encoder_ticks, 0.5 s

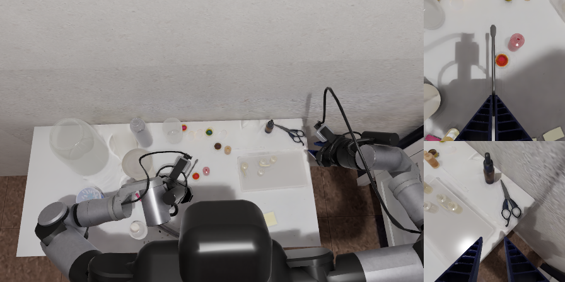R joints -24 -94 36 -99 -117 39 -137, 405 -357 113, 43 43 -80, 71 -71 0, 33. L joints -39 50 -50 -139 37 90 39, 298 92 71, 37 -21 -91, -50 -87 0, 6. Camera 42 -5 1254, 33 -1 -94, -4 -100 0
1771,978,2456,921,717,2492,490,33,1602,2620,1481,470,2474,3075,2493,6

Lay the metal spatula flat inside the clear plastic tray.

1771,978,2456,921,717,2492,490,34,1537,2589,1464,498,2520,3070,2544,0
